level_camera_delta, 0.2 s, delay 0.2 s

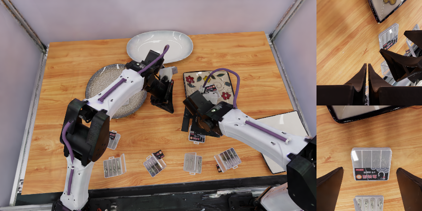R 160 757 231, 5 94 32, 98 0 -17, 87. L 56 720 303, 64 76 -9, 72 -64 -29, 0. Camera 795, 0 91 40, 100 0 0

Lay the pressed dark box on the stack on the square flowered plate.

R502519498499500499501
